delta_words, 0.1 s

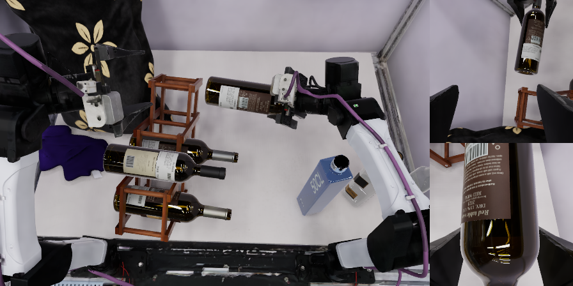R 131 716 481, -82 43 39, 19 -44 88, 74. L -140 488 377, 93 20 31, 7 74 -67, 84. Camera 981, -2 89 45, 100 2 0

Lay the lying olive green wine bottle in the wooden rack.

R right 6 down 46 away 14 tipnear 3 ccw 2 close 41 L left 12 down 33 away 15 tipnear 15 ccw 3 tipright 3 open 1
